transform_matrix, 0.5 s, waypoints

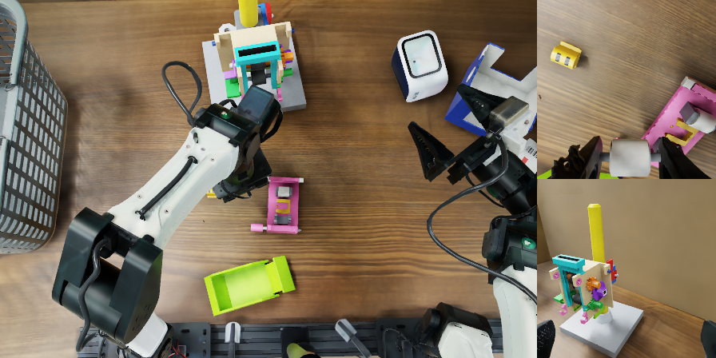R 317 -210 312, 81 59 -1, 59 -81 0, 94. L 278 89 95, 0 -2 -100, 39 -92 2, 35. Camera 44 41 903, 29 0 -96, -2 -100 0
right matrix: 0.008 0.589 0.808 0.317 0.002 -0.808 0.589 -0.210 1.000 -0.003 -0.008 0.312; gripper: 0.094
left matrix: 0.919 0.393 0.004 0.278 0.393 -0.919 -0.018 0.089 -0.003 0.019 -1.000 0.095; gripper: 0.035

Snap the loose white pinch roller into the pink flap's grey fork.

right matrix: 0.008 0.590 0.808 0.317 0.002 -0.808 0.590 -0.210 1.000 -0.003 -0.008 0.312; gripper: 0.095
left matrix: 1.000 -0.017 -0.005 0.236 -0.017 -1.000 -0.007 0.017 -0.005 0.007 -1.000 0.091; gripper: 0.000
